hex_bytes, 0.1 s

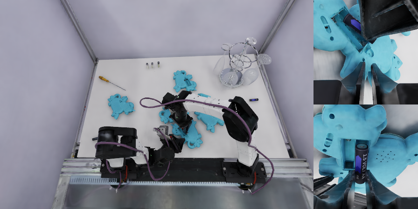R 92 884 337, 2 100 -4, 79 1 61, 13. L 72 887 285, 55 29 79, 70 -67 -24, 8. Camera 934, -6 87 49, 100 6 0

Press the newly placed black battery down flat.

8637F980380286B80DFFF800800800800800800E5F
